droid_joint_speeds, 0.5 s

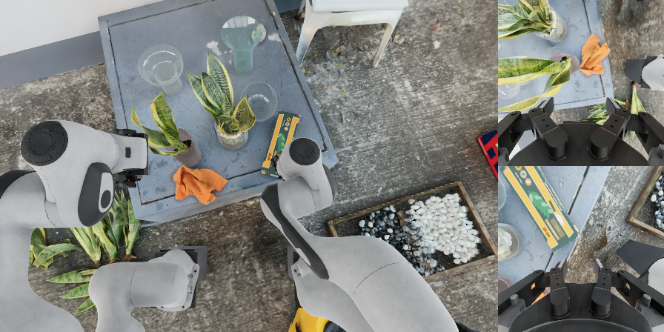R joints 19 -32 3 -163 3 134 23, 321 -144 511, 4 3 -100, -74 -67 -5, 46. L joints 0 -53 -1 -147 1 106 44, 325 278 721, 20 2 -98, -98 -1 -20, 85. Camera 127 -37 1394, 26 2 -97, -1 -100 -2

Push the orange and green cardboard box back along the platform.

[0.21, 0.47, -0.03, 0.00, 0.10, 0.49, -0.61, 0.46, 0.00, 0.00, 0.00, 0.00, 0.00, 0.00, 0.00, 0.00]
